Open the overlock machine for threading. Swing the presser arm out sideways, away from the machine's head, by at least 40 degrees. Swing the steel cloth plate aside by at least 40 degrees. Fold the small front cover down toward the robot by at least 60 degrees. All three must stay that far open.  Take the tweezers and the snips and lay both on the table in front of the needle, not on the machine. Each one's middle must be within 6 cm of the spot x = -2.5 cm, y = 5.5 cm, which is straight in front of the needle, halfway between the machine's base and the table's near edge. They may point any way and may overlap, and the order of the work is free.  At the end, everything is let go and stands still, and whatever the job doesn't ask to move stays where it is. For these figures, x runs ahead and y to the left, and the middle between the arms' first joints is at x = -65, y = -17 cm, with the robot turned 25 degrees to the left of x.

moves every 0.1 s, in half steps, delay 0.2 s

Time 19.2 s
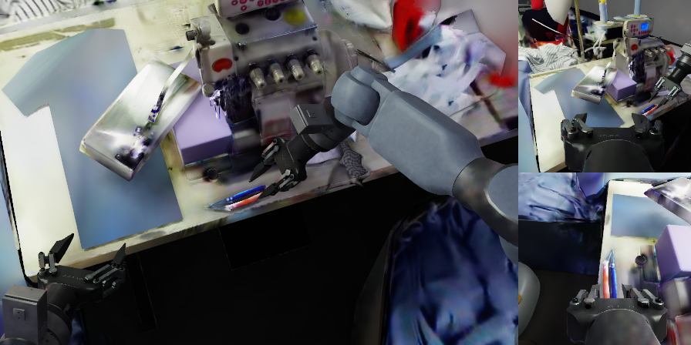C563 R498777387441579485465492593037e594688328 L439730341514554583598501483081e394683194

R577430520508530506500
R571436517508528506500e603486457
R568440520507528505500e589494456
R554456516505524506500
R543468515504522504500
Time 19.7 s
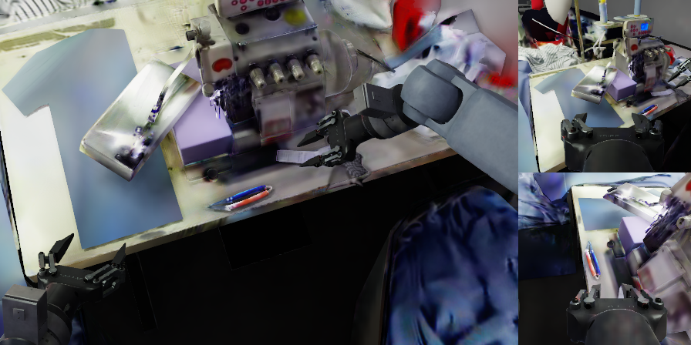C563 R521761396437577509496485599037e621680320 L439730341514554583598501483081e394683194

R544480520505526503500
R542484524507530505500
R545494524507534505500
R542502524508534506500
R541506522508534506500
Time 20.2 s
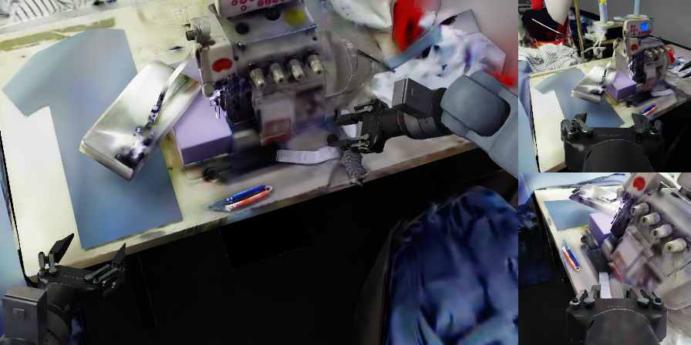C563 R534756404440573531524480595037e634680311 L439730341514554583598501483081e394683194

R541508522507536505500
R540508524507534505500
R540508524507534505500
R542510527507536505500
R539510529507534505500
